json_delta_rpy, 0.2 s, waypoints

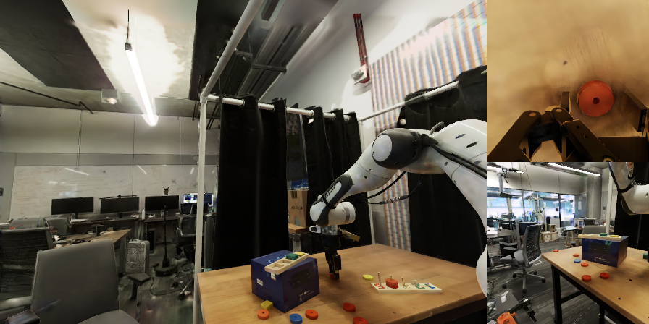R 634 -203 16, -2 2 -100, -87 50 3, 53. Camera -57 508 389, 90 -40 15, -40 -92 -5

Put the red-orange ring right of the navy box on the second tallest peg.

{"arm": {"position": {"x": -0.5, "y": -2.7, "z": -1.9}, "rotation": {"roll": -0.7, "pitch": -1.0, "yaw": 0.0}, "grip": 0.65}}
